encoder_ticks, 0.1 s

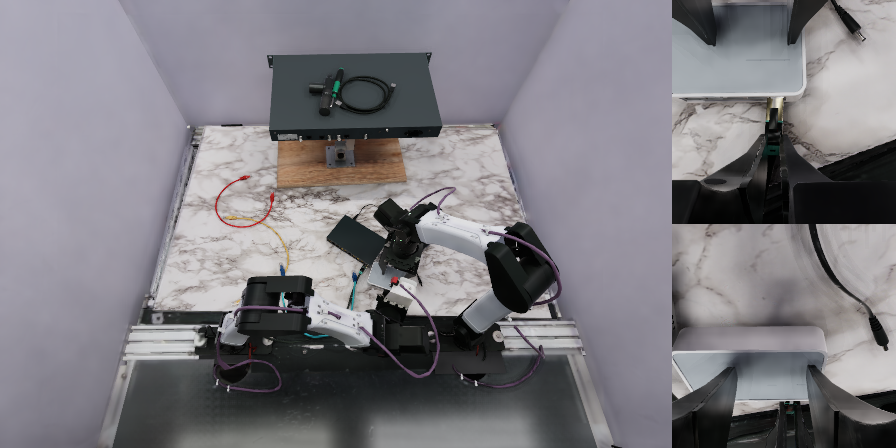R joints 38 90 53 -50 3 59, 177 -134 36, 5 -1 -100, -36 -93 0, 50. L joints -95 116 67 -15 -55 -60, 88 -115 25, 80 -31 -51, -37 -93 0, 10. Camera -171 38 933, 49 -1 -87, -1 -100 0
2483,3076,2652,1475,2083,2720,50,967,3369,2812,1873,1421,1365,10

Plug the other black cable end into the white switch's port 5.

2486,3102,2623,1461,2073,2719,50,991,3373,2815,1880,1383,1369,0
